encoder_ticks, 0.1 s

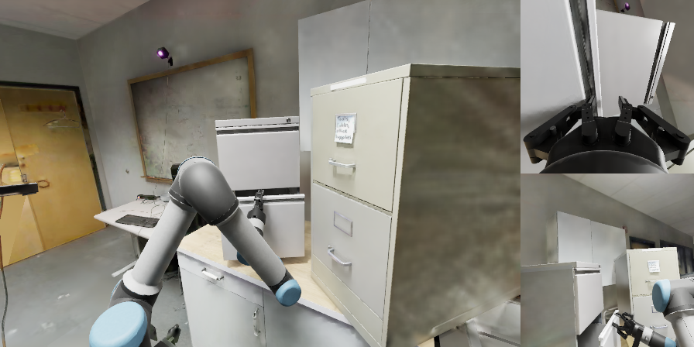R joints -217 -57 116 -276 -37 -54, 593 -34 350, 87 35 36, -30 -21 93, 47. Camera -184 -544 678, 81 53 -23, 54 -84 -5
-424,1405,3367,-1094,1631,1431,47

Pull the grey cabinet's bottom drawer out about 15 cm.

-448,1391,3379,-1120,1648,1456,47
